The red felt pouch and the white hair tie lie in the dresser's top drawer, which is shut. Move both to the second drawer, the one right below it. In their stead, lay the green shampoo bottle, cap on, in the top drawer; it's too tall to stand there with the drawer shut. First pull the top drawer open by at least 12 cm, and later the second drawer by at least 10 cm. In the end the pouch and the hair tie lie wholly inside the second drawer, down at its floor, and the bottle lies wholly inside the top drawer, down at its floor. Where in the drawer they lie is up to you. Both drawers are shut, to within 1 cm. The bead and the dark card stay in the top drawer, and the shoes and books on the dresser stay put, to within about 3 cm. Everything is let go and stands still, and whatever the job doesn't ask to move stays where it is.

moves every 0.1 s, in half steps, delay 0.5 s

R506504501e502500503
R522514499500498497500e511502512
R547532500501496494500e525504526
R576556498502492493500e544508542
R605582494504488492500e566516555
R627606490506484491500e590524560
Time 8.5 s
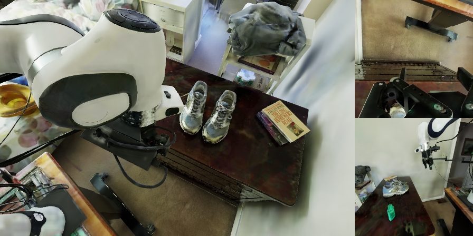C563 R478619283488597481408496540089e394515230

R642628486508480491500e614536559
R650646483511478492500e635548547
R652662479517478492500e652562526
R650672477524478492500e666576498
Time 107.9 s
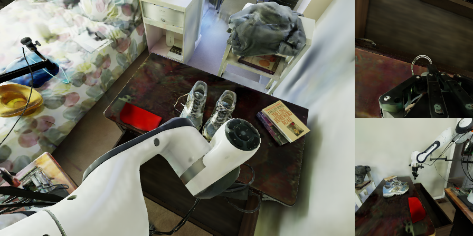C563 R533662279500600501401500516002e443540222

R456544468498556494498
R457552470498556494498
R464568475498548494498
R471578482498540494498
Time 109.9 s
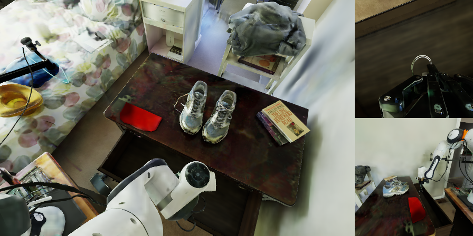C563 R515709267498600500429498571002e454555225

R517590512
R515596514
R517594512
R517592512
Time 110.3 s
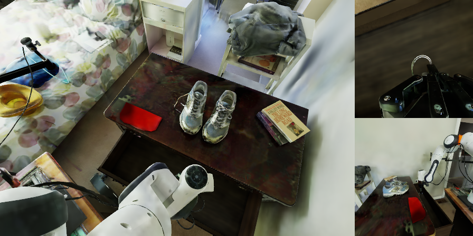C563 R515720267498600500429498571002e459563227

R516588511
R514570512
R513562510
R513554510
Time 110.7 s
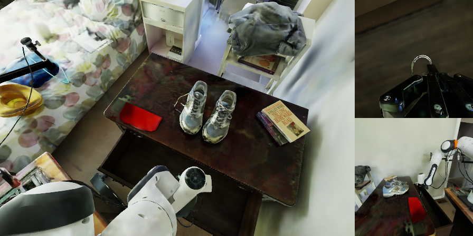C563 R515731268498600500429498571002e462572229

R512552509
R509548508
R509548508
R509540508
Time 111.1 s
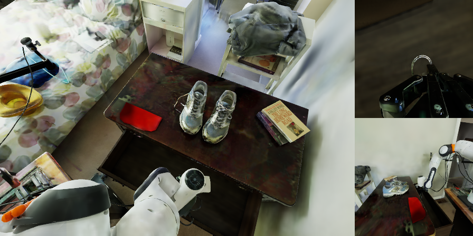C563 R516739268498600500430498571002e464579231

R509538508
R506538508
R506540508
R505536506499500496519
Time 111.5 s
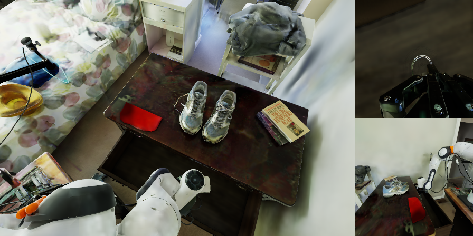C563 R516743268498600500430498571002e465583231

R506532508499500496519
R506528508499500496518
R503526508499498496509
R503524508
